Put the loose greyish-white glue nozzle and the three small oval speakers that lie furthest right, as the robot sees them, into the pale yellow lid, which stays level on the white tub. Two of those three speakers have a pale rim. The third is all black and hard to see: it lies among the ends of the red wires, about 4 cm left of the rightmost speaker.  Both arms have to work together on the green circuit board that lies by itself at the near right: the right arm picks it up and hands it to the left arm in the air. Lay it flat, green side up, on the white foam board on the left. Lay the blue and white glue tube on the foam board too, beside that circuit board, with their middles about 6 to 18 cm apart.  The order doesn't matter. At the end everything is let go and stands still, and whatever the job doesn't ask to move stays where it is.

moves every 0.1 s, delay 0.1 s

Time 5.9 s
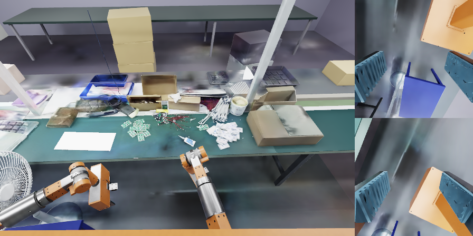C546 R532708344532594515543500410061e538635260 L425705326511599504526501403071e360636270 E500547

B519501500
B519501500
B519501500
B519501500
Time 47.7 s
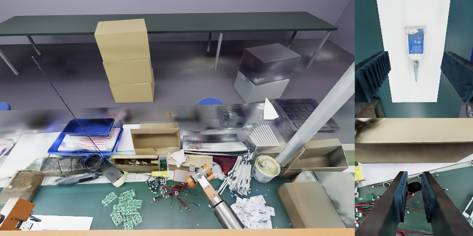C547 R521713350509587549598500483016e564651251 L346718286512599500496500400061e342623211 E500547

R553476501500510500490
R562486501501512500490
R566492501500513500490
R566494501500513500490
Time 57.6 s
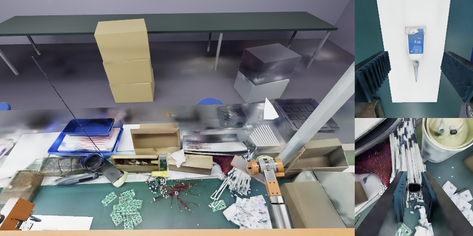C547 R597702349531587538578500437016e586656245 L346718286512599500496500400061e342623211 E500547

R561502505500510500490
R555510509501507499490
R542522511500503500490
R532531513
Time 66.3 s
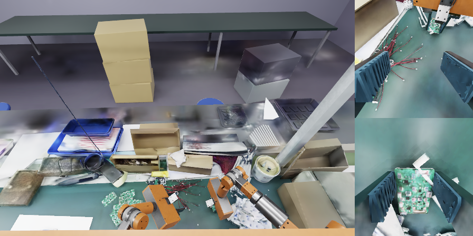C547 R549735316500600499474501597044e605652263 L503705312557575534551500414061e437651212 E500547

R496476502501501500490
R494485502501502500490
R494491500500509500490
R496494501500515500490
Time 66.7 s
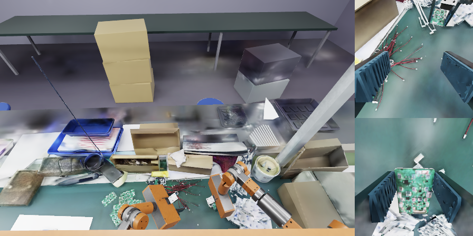C547 R548728317500600500481500598043e605652263 L503705312557575534551500414061e437651212 E500547

R493494501500523501490
R492495500500529501490
R491495500500532501490
R490496500500535501490
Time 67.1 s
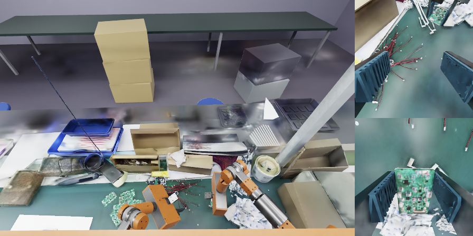C547 R546725317500600501522499598043e599654260 L503705312557575534551500414061e437651212 E500547

R489496499500535501490
R490496499500535501490
R490497500500535501490
R489497500500535500490
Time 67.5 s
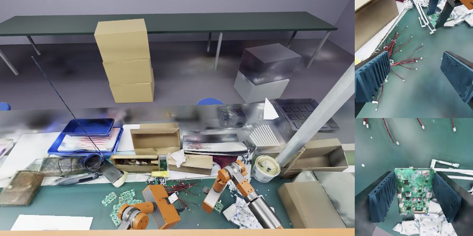C547 R542724318500600502569499572043e589655255 L503705312557575534551500414061e437651212 E500547

R489496499500531500490
R488496500500527501490
R489496500500523501490
R488495500500520501490
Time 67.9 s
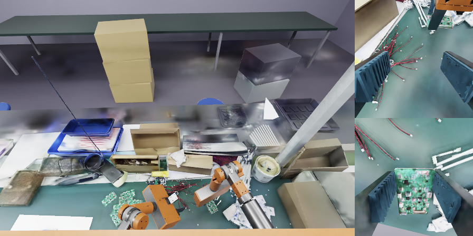C547 R538722318500600502593499537043e580655251 L503705312557575534551500414061e437651212 E500547

R487495500499525501490
R486495501499531501490
R487495501500533500490
R487495500500534500490
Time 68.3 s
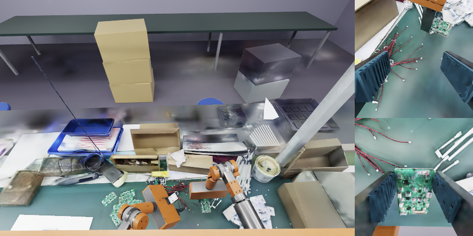C547 R534719319500600502600500494043e570653249 L503705312557575534551500414061e437651212 E500547

R487496500499535501490
R487496500499535501490
R486495500500534501490
R486494500500532501490
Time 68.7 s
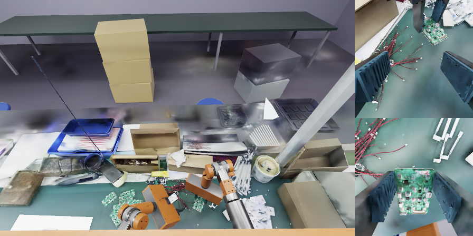C547 R529718319500600501583500444043e559650247 L503705312557575534551500414061e437651212 E500547

R488495500499525501490
R488496501499519501490
R488495501500515500490
R486494501500513500490
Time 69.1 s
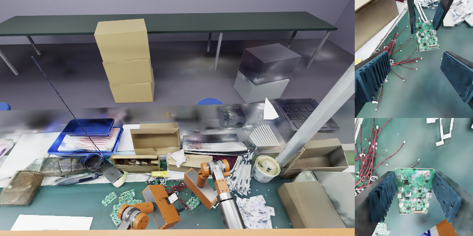C547 R524716319500600500561500421043e551647246 L503705312557575534551500414061e437651212 E500547

R487495501500511500490
R490496501500508500490
R494498500500504500490e502501503
R498499500e505503503
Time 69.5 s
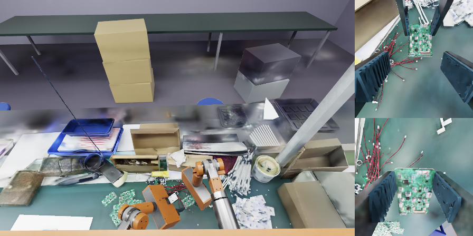C547 R519714319499600500551500414043e548645246 L503705312557575534551500414061e437651212 E500547

hold
hold
hold
L506505501500501500500
L512509503
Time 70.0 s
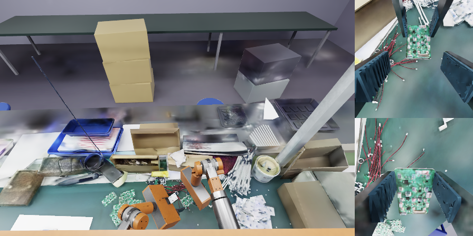C547 R519714319499600500551500414043e548645246 L504706312557575534551500414061e438651213 E500547

L515512505500501500500
L515514506
L512513505
L510511505
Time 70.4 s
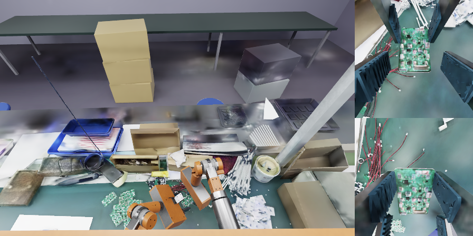C547 R519714319499600500551500414043e548645246 L511711314558575533550500413061e440652216 E500547

L505506503500501500460e497502507
L501501501500501500460e495503504
L500501500500500501460
L500500500500500500460
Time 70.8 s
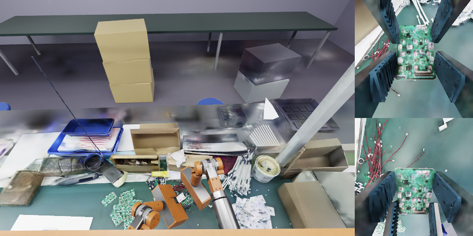C547 R519714319499600500551500414043e548645246 L512713315557575532549500413043e440652218 E500547

L500500500500500500460
L499500500500500500460
L501500500
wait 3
R500500500500500500515
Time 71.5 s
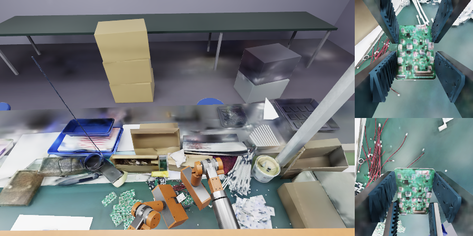C547 R519714319500600500551500414044e548645246 L512713315557575532549500413043e440652218 E500547

R500500500500500500515
R500500500500500500512
hold
hold
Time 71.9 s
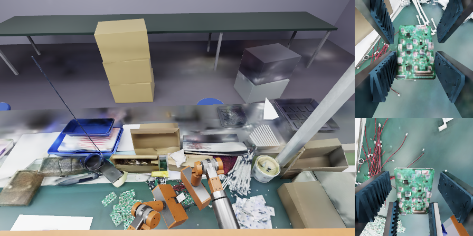C547 R519714319500600500551500414058e548645246 L512713315557575532549500413043e440652218 E500547

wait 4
R502495502 L493500496
R505489503 L487500492
R512481507 L473501487
R518475511 L463502484
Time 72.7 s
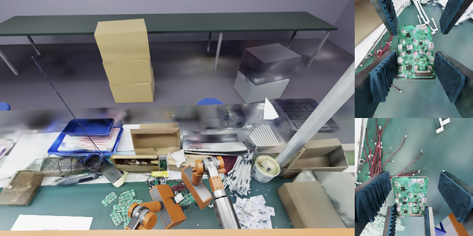C547 R522710320500600499551499414058e549645248 L507712312558575532549500413043e434653215 E500547

R522477515 L448504484500502501490
R524481516e516504517 L438504485500503501490
R520487512e515504514 L432504488501504501490
R515492509 L431505488500505501490e421498497
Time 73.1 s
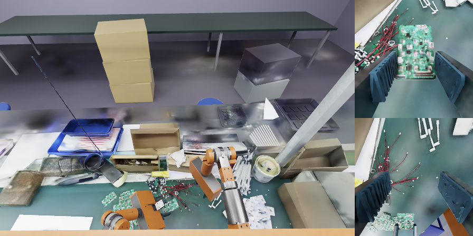C547 R532702326500600500551499414058e553646253 L483713306559575530545500411043e412653210 E500547

R506496504 L429505488500505501490e417492500
R501499502 L429505488501505501490
L429505489500506501490
L429505488500506501490
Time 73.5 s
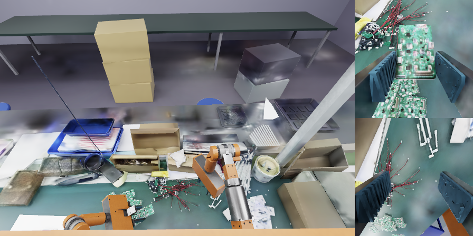C547 R533701326500600499551499414058e554647254 L455715300562574525538499408044e381648209 E500547

L428504489501506502490
L429505487500507502490
L429505488499506501490e434456514
L428505488499506501490e441454515
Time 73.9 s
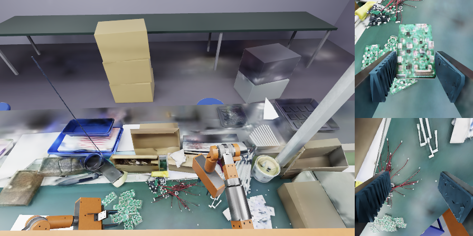C547 R533701327500600499551499414058e554647254 L427715296564574520530501404043e353633212 E500547

L428505488500506502490
L429505489500505502490
L430504489500505501490
L430504489500504501490
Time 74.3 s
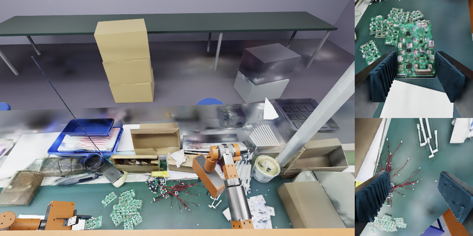C547 R533701327500600500551499414058e554647254 L398717290565574515521501402043e337619216 E500547

L437511490500503501490
L445518491500503500490
L462529496
L478537499
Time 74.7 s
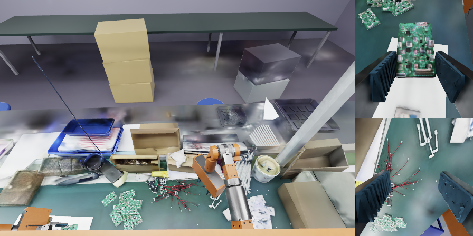C547 R533701327500600500551499414058e554647254 L373725285565575511517501401043e336619218 E500547

L491531501e519525511
L498524502e517520509
L501516502
L501510502
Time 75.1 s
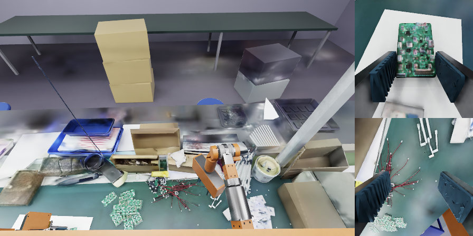C547 R533701327500600500551499414058e554647254 L372736285566574512518501402043e342626223 E500547

L500505501500500500514
L500502500500500500513
L500500500500500500511
hold
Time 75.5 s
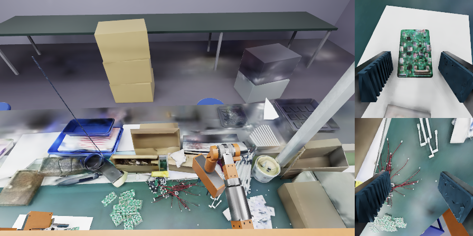C547 R533701327500600500551499414058e554647254 L372737286565575512518501402055e343627224 E500547

hold
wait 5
L498493500
L495486499
L488474497
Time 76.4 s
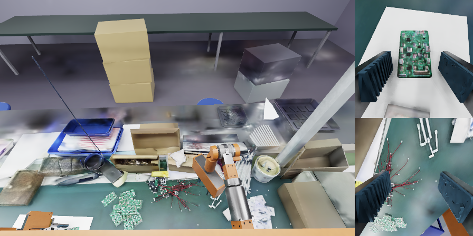C547 R533701327500600500551499414058e554647254 L371735285565575512517501401055e341625222 E500547

L483464496
L479461495
L478463494
L483474496e491484489
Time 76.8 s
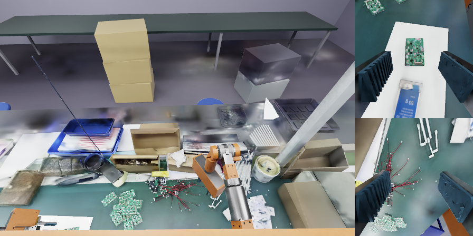C547 R533701327500600500551499414058e554647254 L363719284565575512517501401055e335616218 E500547

L488483497e496491492
L495492499
L498498499
hold
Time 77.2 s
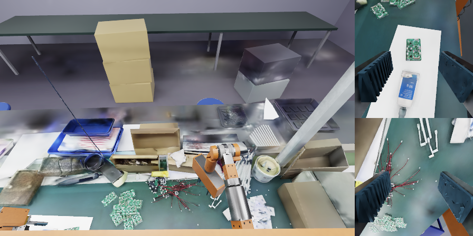C547 R533701327500600500551499414058e554647254 L360714283565575511517500401055e333612215 E500547

hold
hold
hold
hold
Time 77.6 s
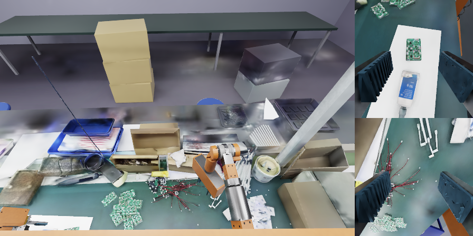C547 R533701327500600500551499414058e554647254 L360714283565575511517500401055e333612215 E500547

hold
hold
hold
hold
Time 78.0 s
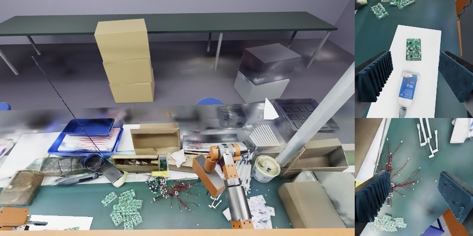C547 R533701327500600500551499414058e554647254 L360714283565575511517500401055e333612215 E500547

hold
hold
hold
hold
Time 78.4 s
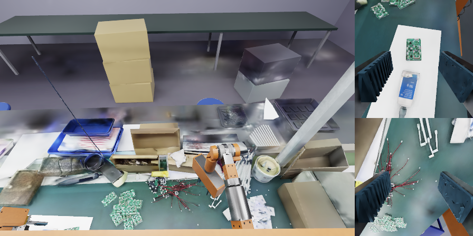C547 R533701327500600500551499414058e554647254 L360714283565575511517500401055e333612215 E500547

done
